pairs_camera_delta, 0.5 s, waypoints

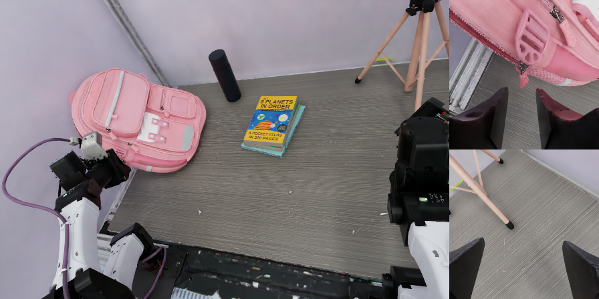R 427 -28 521, 76 -52 38, 64 67 -37, 86. L -317 61 838, 5 -37 93, 93 -31 -17, 29. Camera 702, -33 -59 -74

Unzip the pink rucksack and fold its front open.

L: position x=+6 y=-1 z=+28 rotation rx=-2.1 ry=+0.5 rz=+0.8 grip=-11
